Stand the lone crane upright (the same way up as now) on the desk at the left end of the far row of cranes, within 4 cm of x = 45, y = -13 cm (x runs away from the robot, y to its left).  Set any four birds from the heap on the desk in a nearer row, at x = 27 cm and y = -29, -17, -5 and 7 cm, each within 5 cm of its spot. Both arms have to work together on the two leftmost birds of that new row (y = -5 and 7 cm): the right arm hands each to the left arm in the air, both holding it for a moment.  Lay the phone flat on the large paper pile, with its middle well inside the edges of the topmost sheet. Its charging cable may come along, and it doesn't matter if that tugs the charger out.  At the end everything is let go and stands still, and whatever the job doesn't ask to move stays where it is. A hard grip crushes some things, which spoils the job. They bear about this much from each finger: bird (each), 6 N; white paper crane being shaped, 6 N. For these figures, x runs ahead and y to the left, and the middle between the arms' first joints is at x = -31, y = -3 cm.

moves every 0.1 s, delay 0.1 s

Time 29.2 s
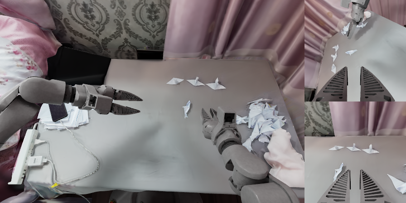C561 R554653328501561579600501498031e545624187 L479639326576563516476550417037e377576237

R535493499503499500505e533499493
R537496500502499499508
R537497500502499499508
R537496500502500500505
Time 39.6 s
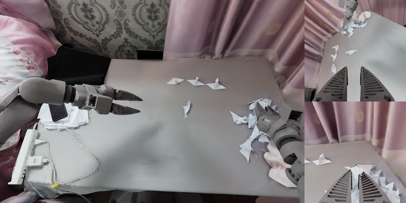C561 R610654335519554582597500477018e562623191 L479639326576563516476550417037e377576237

R464494503500496501500
R462496503500496501500
R464497503500497501500
R466499502500497501500
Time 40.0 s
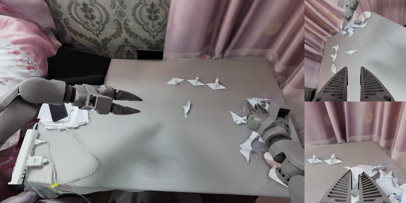C561 R595652336514554583598502482018e559623191 L479639326576563516476550417037e377576237

R464501502500497501500
R465502502500497500500
R465504502500497500500
R466507502500497500500
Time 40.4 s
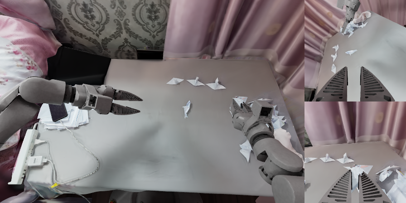C561 R582653338510554583599502486018e555624190 L479639326576563516476550417037e377576237

R467507502500497501500
R469510502500497501500
R473513502500497500500e498500494
R478514501500497500500e500500494
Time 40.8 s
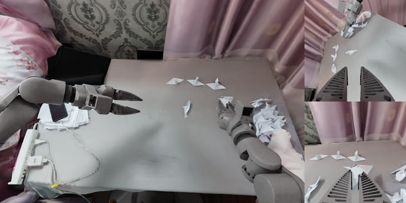C561 R569656339506554584600503491018e551624189 L479639326576563516476550417037e377576237

R483511500
R488511499
R491511499500499500500
R493511499
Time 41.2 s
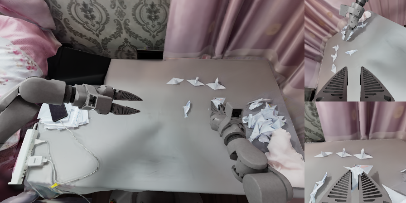C561 R562660340504554584600503493018e550624188 L479639326576563516476550417037e377576237

R493509500
R494507500
R495506499500499501500
R496505499
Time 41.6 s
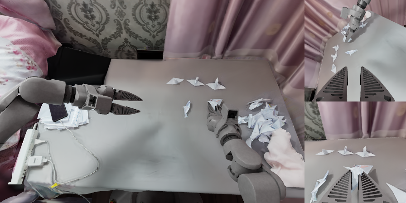C561 R560663340503555584600503494018e550624187 L479639326576563516476550417037e377576237

R496507499
R497507499
R497505499
R497503499
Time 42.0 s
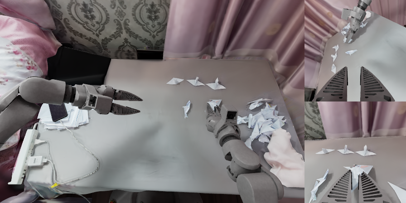C561 R560665340503555584600504494018e550624187 L479639326576563516476550417037e377576237

R497502499
R498502499500499500516
R498502499500499500516
R498502499500499500510
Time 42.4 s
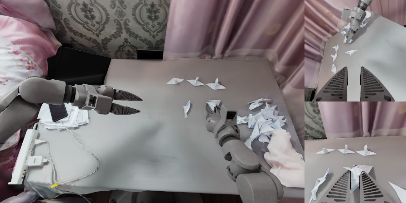C561 R560665340503555584600504495028e550624187 L479639326576563516476550417037e377576237

hold
hold
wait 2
R500493498
R500486495
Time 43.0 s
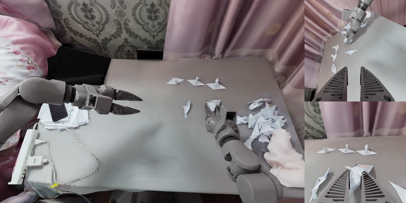C561 R559664340502554584600504496033e550624186 L479639326576563516476550417037e377576237

R504480489
R509477485
R517476478500498499500
R524477474501496499500
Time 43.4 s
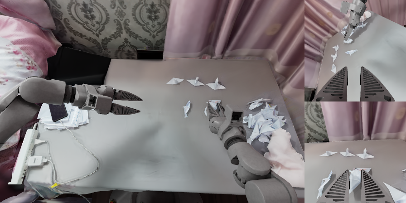C561 R562654335501553585600504497033e553623183 L479639326576563516476550417037e377576237

R526484473500496499500
R526491474500496500500
R523494476500496500500
R524495478500496499500
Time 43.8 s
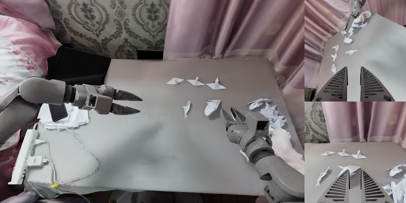C561 R571649326497553585600503502033e561621175 L479639326576563516476550417037e377576237

R526495477500496499500
R525497478501497500500
R525500478501497500500
R528503477500496500500
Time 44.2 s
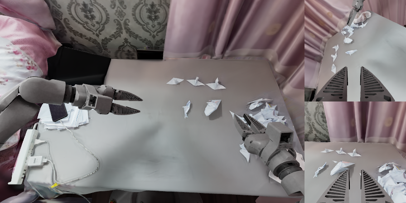C561 R583646316492551586600502508033e568616165 L479639326576563516476550417037e377576237

R527504479500497500500
R527507480500497499500
R528508479501496500500
R528509480501497500500
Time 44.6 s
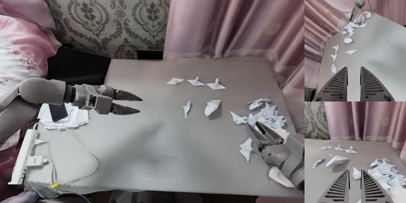C561 R592648308488551585599502513033e573612158 L479639326576563516476550417037e377576237

R525510484500498499500
R520509488
R517507491500499499500
R514505493501498500500
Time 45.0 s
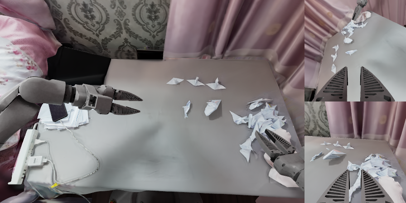C561 R600652302485550585599502516033e575609154 L479639326576563516476550417037e377576237

R512504494
R510502496
R509501497
R508502498
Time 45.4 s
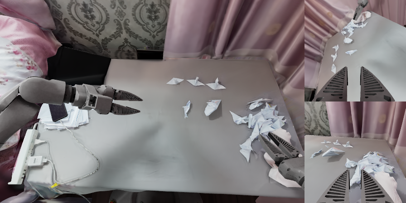C561 R604654300484550585598502518033e576608153 L479639326576563516476550417037e377576237

R508502498500499499500
R507502498
R508501498
R506501498
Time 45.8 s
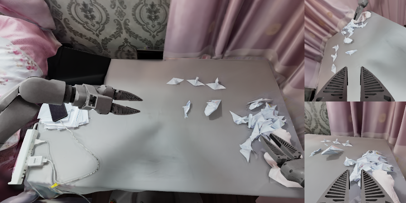C561 R605655299483550585598501519033e576608153 L479639326576563516476550417037e377576237

R505499499
R503498500
R503498500
R503498500
R503498500
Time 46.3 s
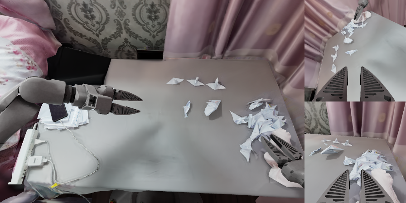C561 R606655299483550585598501519033e577608153 L479639326576563516476550417037e377576237

R501499501
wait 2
R500505504
R499510507
R496513511501499500492
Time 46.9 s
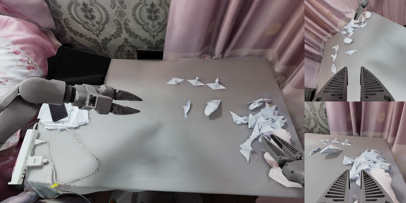C561 R607657299483550585598501519033e577608154 L479639326576563516476550417037e377576237

R497514514501499500492
R498508510
R498506509
R497508509
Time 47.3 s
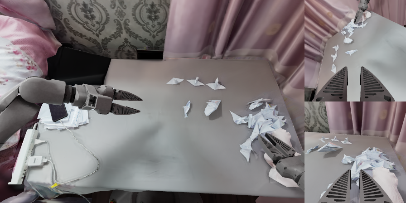C561 R606662302483550585598501519025e577610157 L479639326576563516476550417037e377576237

R498508510
R499504507
R499503506
R498504506
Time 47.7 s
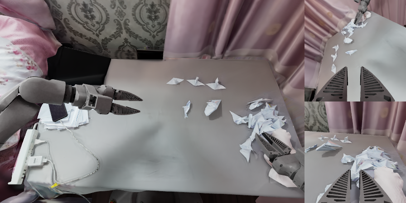C561 R606665304482550585598501520025e576611160 L479639326576563516476550417037e377576237

R498505506
R498504506
R499503505
R499504504500500500494
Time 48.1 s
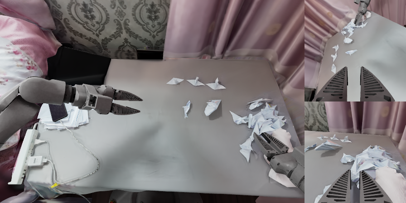C561 R605666306482550585598501520025e576612161 L479639326576563516476550417037e377576237

R499505504500500500494
R499504503
R499502502
R499502501500500500493
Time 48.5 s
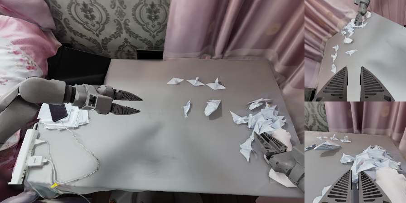C561 R605667307482549585598501520019e576612162 L479639326576563516476550417037e377576237

R499502501500500500493
R499502501
R498501501
R498501501
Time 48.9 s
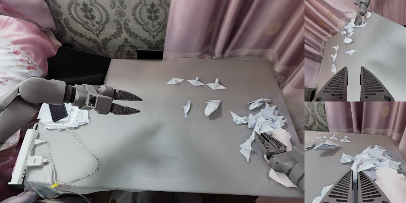C561 R605667307482549585598501520013e576612162 L479639326576563516476550417037e377576237

hold
hold
hold
hold
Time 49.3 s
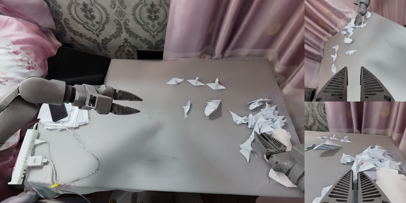C561 R605667307482549585598501520013e576612162 L479639326576563516476550417037e377576237

hold
R500497500
R500493500
R501483499
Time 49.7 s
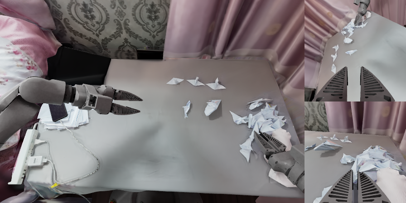C561 R604667308482549585598501520013e576612162 L479639326576563516476550417037e377576237

R503474499
R502478498
R502483498
R502491498
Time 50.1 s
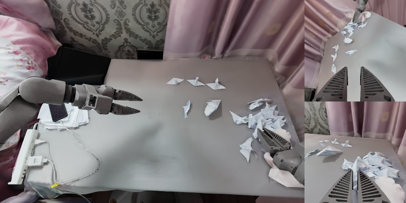C561 R604658308482549585598501520013e578611161 L479639326576563516476550417037e377576237

R502497499
R503500498
R503499498
R502499499
R503499499
R502499499
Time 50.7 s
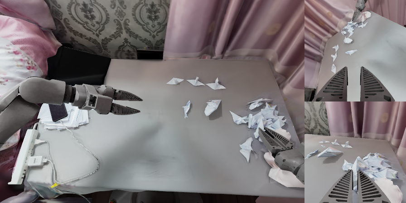C561 R604657308482549585598501520013e578611161 L479639326576563516476550417037e377576237

hold
hold
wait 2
R488495503501496498500
R476490505503491496500
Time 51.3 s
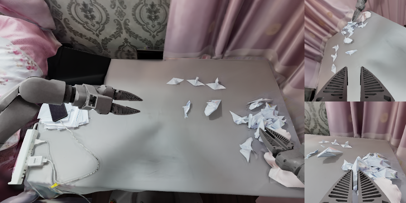C561 R604656308482549585598500521013e579610161 L479639326576563516476550417037e377576237

R465489507504488496500
R463490507505487496500
R466492507505488496500 Le497492502
R466494507504488495500 Le497491502
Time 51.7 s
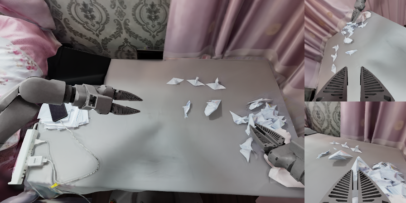C561 R591653310470546584593493537013e581609161 L479640326576563516476550417037e377575237

R463494509504488495500 L499496503
R465493509505488496500
R465493509506488496500
R464495510505487495500
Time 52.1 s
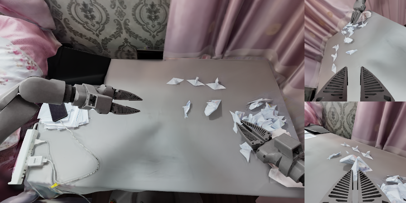C561 R578652313461544581586486549013e583609163 L479639327576563517476550417037e376574238

R464495509505488496500
R465495510505488496500 Le497492501
R464496509505487495500 Le497492501
R466495510505488495500 L497498502
